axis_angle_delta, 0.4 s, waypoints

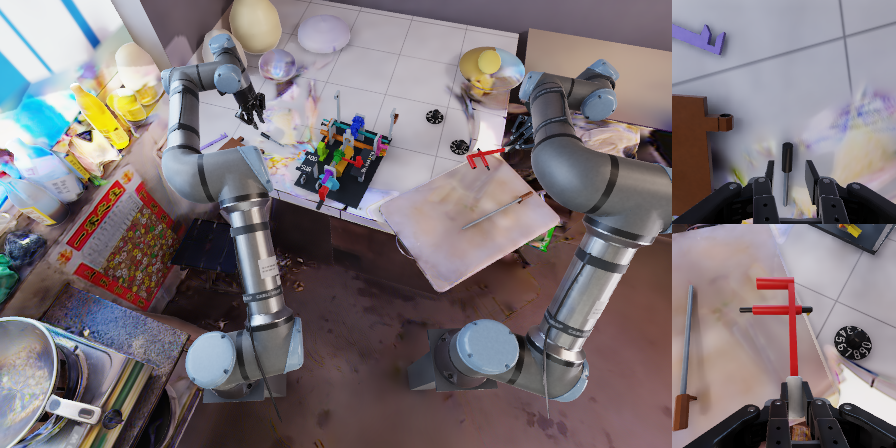R 634 -573 118, -9 49 -87, 98 18 0, 17. L 844 285 62, -12 -17 -98, 80 -60 0, 34. Camera -122 18 1068, 47 0 -89, -4 -100 -2

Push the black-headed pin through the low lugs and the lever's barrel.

right position: 0.0 0.0 0.0; gripper: 0.0
left position: -0.5 -0.7 -4.2; rotation: 0.58 0.82 0.04 0.2; gripper: 3.3
